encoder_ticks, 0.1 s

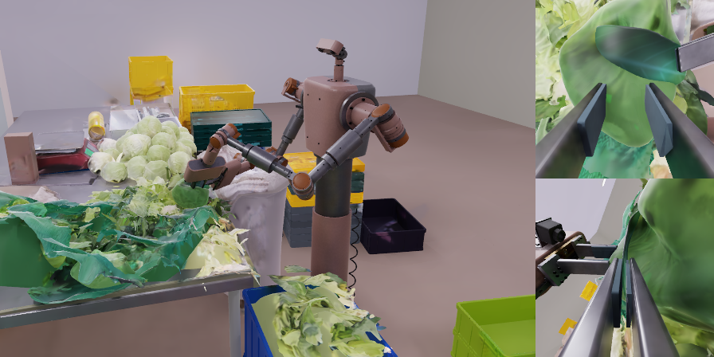R joints 116 -83 -124 -90 12 18 61, 565 -26 155, 84 54 -1, 31 -50 -81, 3. L joints -143 -87 138 -76 -59 74 29, 614 34 170, 14 -63 -76, -98 -20 -1, 31. Camera 942 1740 825, -32 -88 -34, -94 34 0
3365,1099,639,1029,2184,2253,2747,3,422,1055,3622,1184,1371,2893,2376,31

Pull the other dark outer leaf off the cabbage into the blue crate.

3365,1099,637,1030,2185,2245,2749,0,422,1055,3622,1184,1371,2893,2376,31
